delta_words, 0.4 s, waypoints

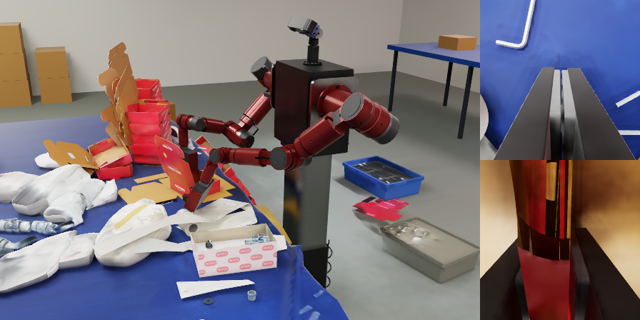R -247 850 2074, 0 100 0, 63 0 -78, 12. L -194 859 1739, -39 91 11, 27 0 96, 1. Camera 877, 0 34 94, 100 0 0

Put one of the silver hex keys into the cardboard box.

R right 0 close 2 L up 37 tipaway 0 close 1
